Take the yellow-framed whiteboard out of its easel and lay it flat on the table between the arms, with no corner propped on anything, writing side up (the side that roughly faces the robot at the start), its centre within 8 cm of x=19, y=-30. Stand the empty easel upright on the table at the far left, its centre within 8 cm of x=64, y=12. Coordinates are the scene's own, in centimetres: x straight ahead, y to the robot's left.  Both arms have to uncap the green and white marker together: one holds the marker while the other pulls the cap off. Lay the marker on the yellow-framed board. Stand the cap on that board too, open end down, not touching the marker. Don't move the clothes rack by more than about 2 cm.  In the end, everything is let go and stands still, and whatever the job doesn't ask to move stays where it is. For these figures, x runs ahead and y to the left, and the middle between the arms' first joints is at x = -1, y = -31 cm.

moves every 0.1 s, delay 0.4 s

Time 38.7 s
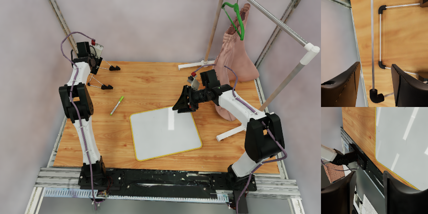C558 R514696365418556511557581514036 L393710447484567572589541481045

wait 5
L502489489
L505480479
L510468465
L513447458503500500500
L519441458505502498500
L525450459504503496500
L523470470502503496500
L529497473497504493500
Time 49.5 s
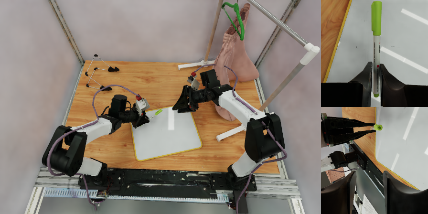C558 R514696365418556511557581514036 L482719365583546533540494408009

L516474492506507492492
L515475492506507492492
L514476492506506492492
L513477492506506493492
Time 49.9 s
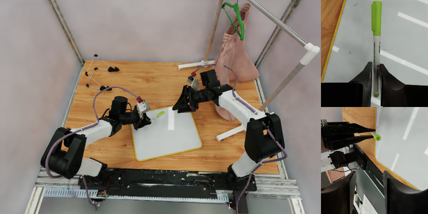C558 R514696365418556511557581514036 L484717363586542530535494407009

L512477495505505493492
L511477498505504494493
L509479499505503494492
L508479499504503495492
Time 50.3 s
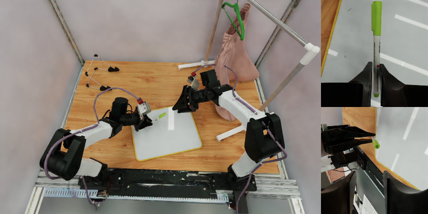C558 R514696365418556511557581514036 L486717360587541528532495405009

L508479499504503495493
L508479499504503495492
L508481500504502495492
L506486501503502496492
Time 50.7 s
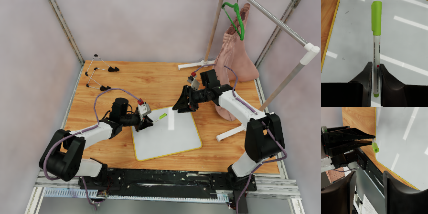C558 R514696365418556511557581514036 L486716360588539527531495405009

L504491503502501498493
L502495503
L501496504
L500497504
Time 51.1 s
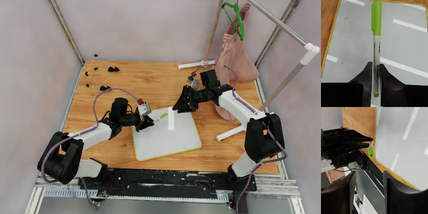C558 R514696365418556511557581514036 L488713359590535526529497404009

L500498503
hold
L499502500
L499502500
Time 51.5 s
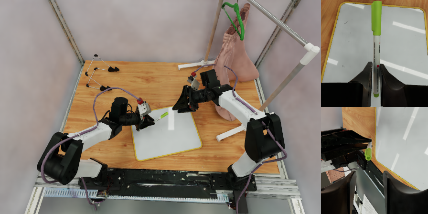C558 R514696365418556511557581514036 L489711360590534526528497404009

L499503500
L499503500
L499503500
L499503500
L499502500
L499502500
L499502500
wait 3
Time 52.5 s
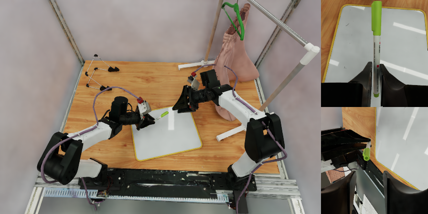C558 R514696365418556511557581514036 L489711360590534526528497404009

R493503499
R487506499
R479511497
R474517495
R473524494
R475528495
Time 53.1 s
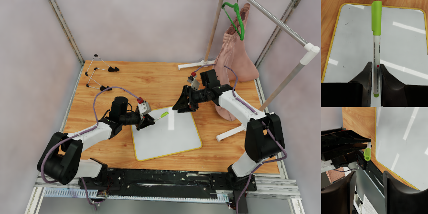C558 R512696366418556512557581515036 L489711360590534525528497404009

R478529497498502498495
R481529498498502498495
R488524499498502498500
R493518501
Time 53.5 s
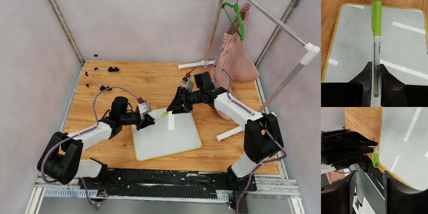C558 R505697363417555511556581517036 L489711360590534525528497404009

R498515502
R499515501
R499515500498501498469
R499515500498501498469
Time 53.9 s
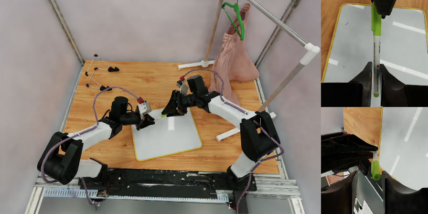C558 R501701363417555512556581516031 L489711360590534525528497404009

R499512499498500499480
R498506498499499500491
R498504497500499500491 L501498499
R499503497499499500491 L501497499
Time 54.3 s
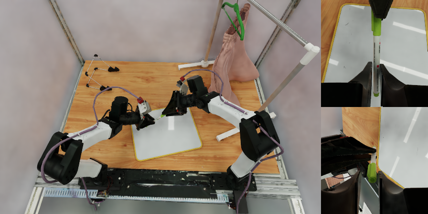C558 R501704363418556513558580514010 L488712360590535526529497404009

R499503497 L501497499
R499502497 L502496500
R504498499 L499498499
R510494501 L497500498
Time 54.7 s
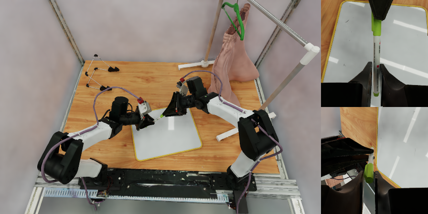C558 R501704364418556513557581515010 L488712360590536526529497404009

R517489503 L494503497
R523484505 L491505495
R528480506 L488509496
R533478509500500498491 L484514496500499502493
R534487509502502493491 L482524498496497508492
R535496510503504488491 L480536501492494514493
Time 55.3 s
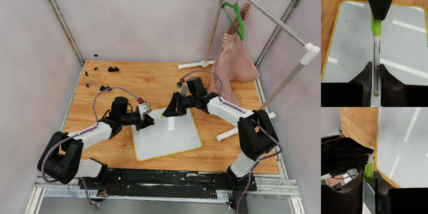C558 R501703363417555510556581515010 L489711360591533524527498404009

R534512510505506481491 L478547505487492521493
R533525509507508475491 L480552510485491526492
R526532503509506471491 L483546514486492528493
R523534499509504470491 L486539514489495529493
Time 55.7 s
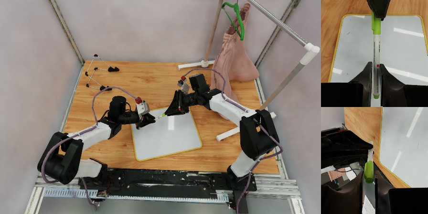C558 R504701362417555506555582516010 L489709360593529523523502403009

R524535496509502469491 L485540506489498530492
R528536496508502468491 L483542500488500532492
R533535496508501468491 L481541495489501529492
R535534497508501467491 L480538492490501527492
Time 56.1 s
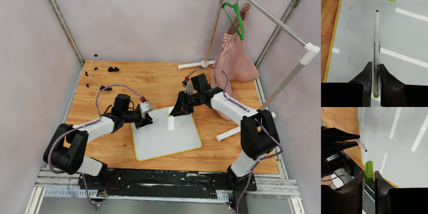C558 R510709365432572514573567515010 L486719366583550525530498405009

R538532496508500467491 L481533490492501521492
R539529496508499467491 L484529489494501516492
R540524496508498468491 L487525491495500512492
R541520498509498468491 L489523492496500509492
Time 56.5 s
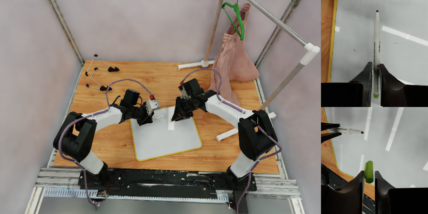C558 R515720362455587521589541521010 L485729369568570520530498405009

R539519499508498472491 L491522492497500507492
R536518499507499475491 L492520493497501506492
R530518500504500481491 L492517493498501505492
R524515503503500486491 L492516491497501505492
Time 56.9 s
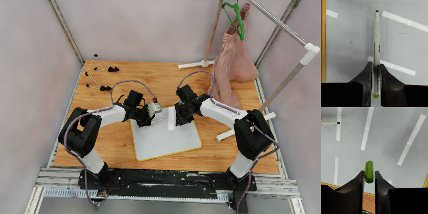C558 R521727360476594526595517526010 L483734368563576518530498405009

R519510505503500490491 L491514490497500505492
R515507506503500493491 L491514489497500505492
R512505506503501495491 L491514488496500506492
R511506506503501495491 L491514488496500506492
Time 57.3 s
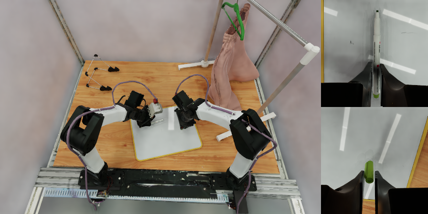C558 R525733358489596527596503528010 L483735369563575519530499404009

R511504505503501495491 L492512489496500505492
R511506505503501495491 L493510491496500504492
R511509505503501495491 L494507492497500503492
R511509505503501495491 L497504495
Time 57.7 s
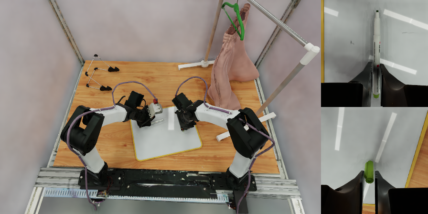C558 R526735359491596528596501528010 L483736369562576519530499405009

R511509505502501495491 L498502497
R512509505502501495491 L498502497
R512509505502501495491 L498502497
R512509505502501495491 L498502497
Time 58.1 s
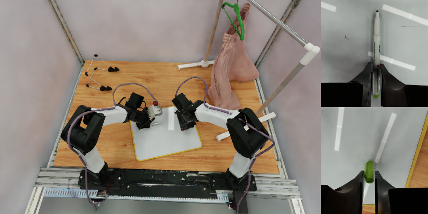C558 R526735359491595528596501528010 L482738367560578517530498405009

R511509505502501495491 L498502497
R511509505502501495491 L498502497
R511509505502501495491 L498502497
R511509505502501495491 L498502498
R511509505502501495491 L499501498
R506504503501500498491 L499500499
R500500500500500500491 L500500501
R500500500500500500537 L500500501500500500532
R500500500500500500537 L500500501500500500532
R502500500500500499531 L501499501500500500528
R505499501 L501500500
R506498501
R506499501
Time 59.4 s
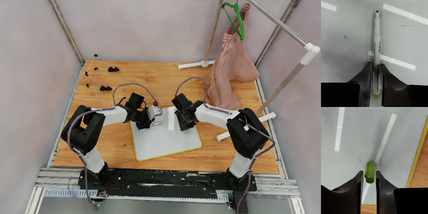C558 R525735358490595529596502530045 L481738367560578518530499404038

R505498500
R504488500 L500488500
R504477500 L499476500
R505459500 L492459499
R505443503 L487442501
R511431502503501501500 L480426507506500496500
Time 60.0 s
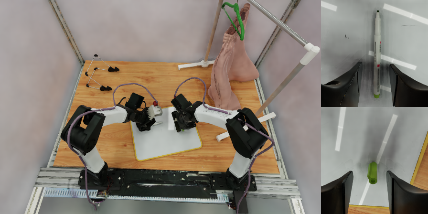C558 R525736358490596528595501530046 L481738367560578518530499404039

R518428498503501501500 L473419511508500495500
R525436494 L470426507506501495500
R527444490 L472436501504503495500
R521464490 L484456499503504496500
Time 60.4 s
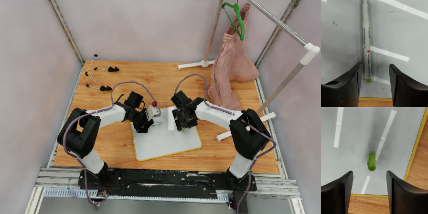C558 R526722358490595528596501529046 L475727363556582514530495405039

R513478492498498498500 L495470499503504496500
R507489494 L504478502504504495500
R504492497 L507479507506503494500
R501491501 L508478511508502493500
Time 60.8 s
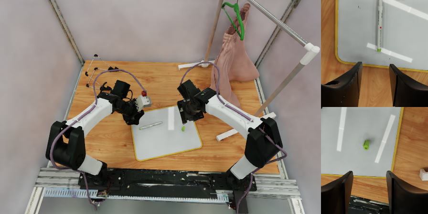C558 R532708357491595529596501528046 L466714363556582515532495405039

R500491503 L508478514509501493500
R499491503 L507479513508501494500
R499494502 L505483512507500495500
R499496500 L503491509505500497500
